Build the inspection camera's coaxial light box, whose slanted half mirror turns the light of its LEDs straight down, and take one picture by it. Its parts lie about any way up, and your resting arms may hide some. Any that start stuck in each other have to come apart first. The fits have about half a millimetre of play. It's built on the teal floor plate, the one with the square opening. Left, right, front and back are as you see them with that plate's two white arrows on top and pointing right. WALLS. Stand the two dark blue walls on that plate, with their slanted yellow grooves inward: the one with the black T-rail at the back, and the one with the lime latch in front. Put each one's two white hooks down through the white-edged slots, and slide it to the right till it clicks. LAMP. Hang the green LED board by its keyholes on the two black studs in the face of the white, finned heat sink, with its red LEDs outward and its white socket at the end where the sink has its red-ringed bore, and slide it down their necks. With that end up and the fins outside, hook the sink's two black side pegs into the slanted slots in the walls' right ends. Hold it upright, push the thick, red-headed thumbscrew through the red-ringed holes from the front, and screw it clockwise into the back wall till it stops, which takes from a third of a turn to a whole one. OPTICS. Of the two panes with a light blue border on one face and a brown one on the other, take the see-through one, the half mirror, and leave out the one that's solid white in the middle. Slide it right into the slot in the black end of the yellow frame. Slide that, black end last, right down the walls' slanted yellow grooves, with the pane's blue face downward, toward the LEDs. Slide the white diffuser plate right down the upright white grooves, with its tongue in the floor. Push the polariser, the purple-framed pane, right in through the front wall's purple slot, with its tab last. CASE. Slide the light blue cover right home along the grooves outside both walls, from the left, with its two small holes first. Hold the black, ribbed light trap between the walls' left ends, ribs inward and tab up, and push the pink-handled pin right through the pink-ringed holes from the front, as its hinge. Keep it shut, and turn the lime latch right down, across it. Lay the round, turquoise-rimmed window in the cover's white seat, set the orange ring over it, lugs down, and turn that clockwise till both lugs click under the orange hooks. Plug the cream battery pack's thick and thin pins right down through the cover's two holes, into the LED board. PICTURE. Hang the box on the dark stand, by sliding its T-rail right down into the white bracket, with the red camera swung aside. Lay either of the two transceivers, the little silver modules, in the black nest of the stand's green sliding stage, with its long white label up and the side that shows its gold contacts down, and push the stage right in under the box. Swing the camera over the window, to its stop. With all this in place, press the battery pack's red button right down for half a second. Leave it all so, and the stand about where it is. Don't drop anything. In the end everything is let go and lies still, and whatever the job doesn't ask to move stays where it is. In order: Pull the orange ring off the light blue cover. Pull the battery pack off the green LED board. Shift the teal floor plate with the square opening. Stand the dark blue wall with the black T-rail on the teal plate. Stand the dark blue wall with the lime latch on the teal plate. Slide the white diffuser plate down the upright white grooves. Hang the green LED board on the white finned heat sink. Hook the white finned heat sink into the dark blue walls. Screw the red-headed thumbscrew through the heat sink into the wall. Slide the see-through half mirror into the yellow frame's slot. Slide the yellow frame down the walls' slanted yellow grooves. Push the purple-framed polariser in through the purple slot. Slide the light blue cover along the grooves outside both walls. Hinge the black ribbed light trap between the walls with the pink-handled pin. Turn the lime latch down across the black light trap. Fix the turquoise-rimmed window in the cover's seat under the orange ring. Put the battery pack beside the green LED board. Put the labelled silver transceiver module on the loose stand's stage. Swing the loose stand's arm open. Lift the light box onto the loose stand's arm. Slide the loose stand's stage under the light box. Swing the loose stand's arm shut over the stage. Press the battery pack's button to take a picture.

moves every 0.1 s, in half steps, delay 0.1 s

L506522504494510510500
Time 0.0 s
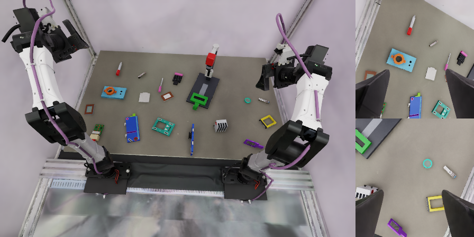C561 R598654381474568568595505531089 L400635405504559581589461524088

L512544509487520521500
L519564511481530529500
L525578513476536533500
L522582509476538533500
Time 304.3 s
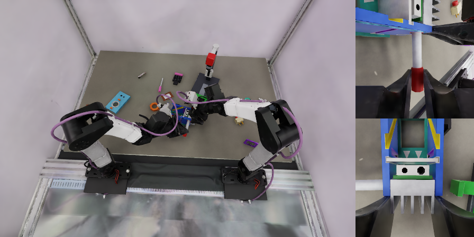C561 R522707367434572521530500595050 L514706347574550546563424481018

R496506498 L503500516
R496506498 L503498520
R496506498 L503500520
R496506496 L503498518
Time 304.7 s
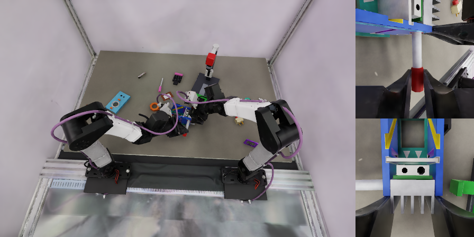C561 R522707367434572522531499595050 L514706348574550544563424481018

R496506496 L503498516
R496506494 L503500516
R496508494 L503500516502494498490
R496508494 L503498516502494498490
R496506494 L503500516502494498490
R496506494 L503500516502494498490
R496506494 L503498516504494498490
R496506494 L503500516502494498490
R496506496 L503500516504494498490
R496506494 L503500516504494498490
R496506496 L503500516504494498490
R496506494 L500500510502496498490
R496506494 L498500504502498500490
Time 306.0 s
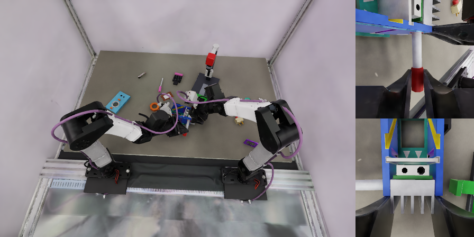C561 R522707367434572522531500595050 L514706348574550544562424481018

R496508494 L496500498500500500490
R496506496 L496500492500502500490
R496506494 L494500492
R494506496498496498490 L494500490
R492506496496498494490 L493500488
R492506496496496494490 L493500488
R492504496496496494490 L493500488
R492506496496496496490 L493500488
R492506496498496496490 L493500488
R492504496 L495500488
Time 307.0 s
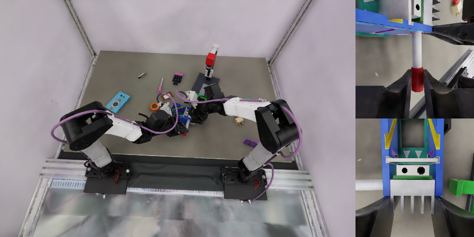C561 R522707367435573522531500595050 L513706348574550544563424481018

R492506496 L496502490
R494506496 L498502490
R496504496 L500500494
R498504496 L502500496
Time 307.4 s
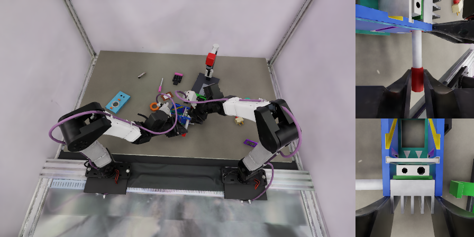C561 R521707367435573521531500595050 L512706347574551544563424481018

R498504496
R498504496
R498504496
R498504496
R498504496
R498504496
R498504496
R498504496
R498504496 L500500500500504500490
R498504496 L500500500500508500490
R498504496 L500498502503508512490
R498504496 L504498504507508522490
R498504496 L504498506510506534490
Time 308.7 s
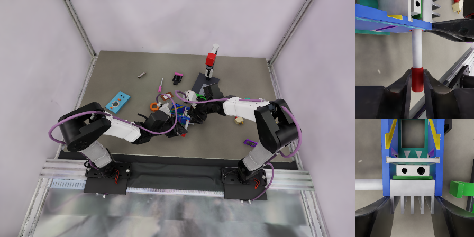C561 R521707367435573521531500595050 L512706347574552543564426479018

R498504496 L506498508512504541490
R498504496 L504500506514504547490
R498504496 L502498506512502537490
R498504496 L502498506507502524490
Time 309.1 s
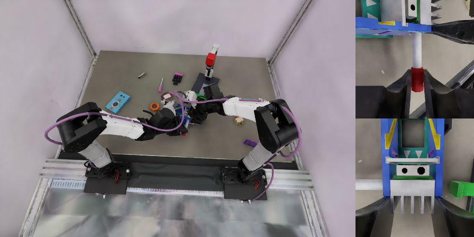C561 R521707367435573521531500595050 L513706348563562546577441474018

R498504496 L502498506503502512490
R498504496 L504498506502502506490
R498504496 L504496506
R498504496 L504496506
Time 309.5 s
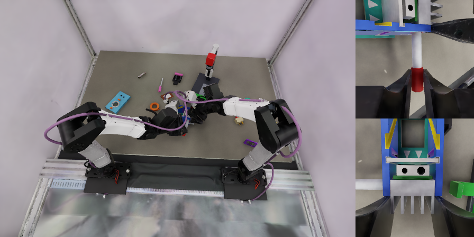C561 R521707367435573521531500595050 L512706348562564546578445472018

R498504496 L504496504
R498504496 L504498504
R498504496 L504498504
R498504496 L504498504
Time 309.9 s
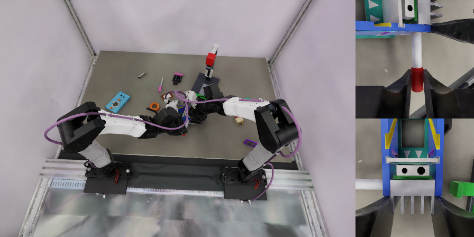C561 R521707367435573521531500595050 L512706348560565545579446472018

R498504496 L504498504
R498504496 L504498504
R498504496 L504498504
R496504494496496496490 L504498504
R496506492494496496490 L504498504
R496506494494496496490 L504498504
R496506494496496496490 L504498504
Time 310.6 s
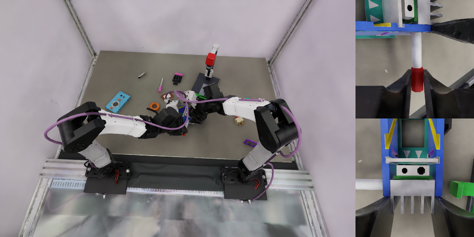C561 R521707367436574521531500595050 L512706348560565546580446472018

R496506494496496498490 L504498502
R496506492496496498490 L504498502
R496506492496496498490 L504498502
R496504492496496498490 L504498502
R496506492496496498490 L504498502
R496504492496496498490 L504496502
R496504492496496498490 L502498502
R496504492496496498490 L502496502
R496506492496496498490 L502496502
R494504492496496498490 L504496502
R496504492496496498490 L504496502
R496506492496496498490 L504496502
R494504492496496498490 L504496502
R496504492496496498490 L504496500
R496506492496496498490 L504496500
R496506492496496498490 L504496502
R496506492496496498490 L502496502
R496506492496496498490 L502496502
R496506492496496498490 L504496500
R496506492496496498490 L504496500
R496506492496496498490 L504496500
R494504492496496498490 L502496502
R496506492496496498490 L502496502
R496506492496496498490 L502496502
R494504492496496498490 L504496500
R496504494496496498514 L504496502496500496490
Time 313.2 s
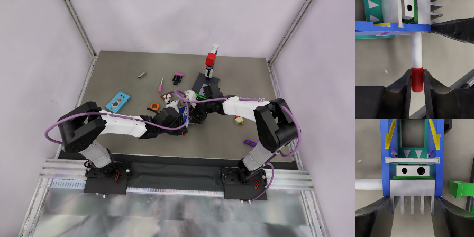C561 R521707367436574521531500595050 L512706348560566546580446472018

R498504496496496498509 L504496504490500492490
R498502496498496498508 L504494504489500486490
R488482507504494506500 L500494500487500483490
R484468509507494512500 L496496498487500481490
